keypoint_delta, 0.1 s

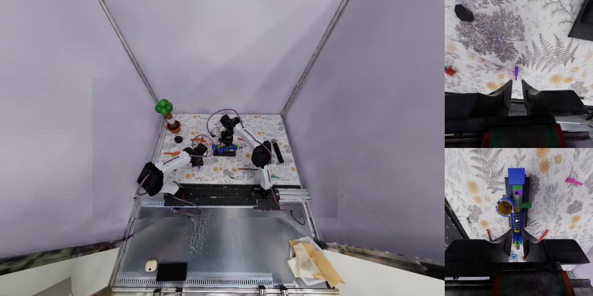R 34 835 518, -34 94 0, 4 1 100, 24. L -179 913 382, -8 94 33, 99 3 15, 22. Camera 972, 0 87 50, 100 0 0

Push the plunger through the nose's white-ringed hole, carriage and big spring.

R500500500500500504500500495 L504493502510496507502499505
